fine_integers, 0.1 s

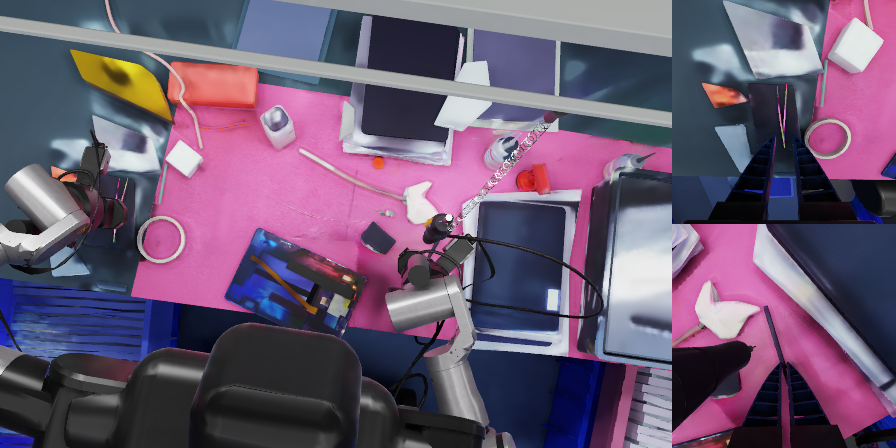R 287 -229 14, 31 -8 -95, -59 -79 -12, 7. L 296 388 80, 14 1 -99, 4 -100 0, 23. Camera 152 -68 1417, 14 2 -99, 15 -99 0
28663,-22866,1427,-29124,9981,-5013,650,29595,38786,7987,-31295,-694,-2259,2309

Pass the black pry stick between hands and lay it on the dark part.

27739,-22187,1628,-28621,9931,-5163,0,29579,38756,7963,-31284,-700,-2262,2400
